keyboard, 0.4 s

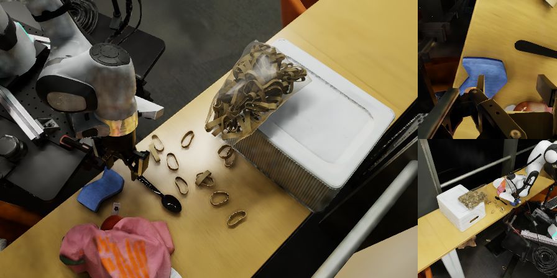R -205 840 333, -9 96 -28, 90 -4 -42, 67. Camera 900, 1 89 45, 100 -1 0

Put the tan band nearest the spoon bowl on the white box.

> d45 r2 w23 k1 q15 j1 x16
